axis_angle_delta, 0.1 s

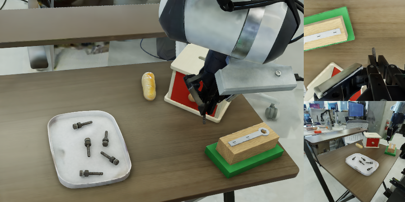R 528 -86 144, 14 3 -99, -13 99 1, 13. Camera -97 213 690, 74 -22 -63, -17 -98 15

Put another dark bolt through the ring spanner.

position: 0.9 -3.9 1.1; rotation: 0.11 -0.89 0.45 10.2; gripper: 0.0
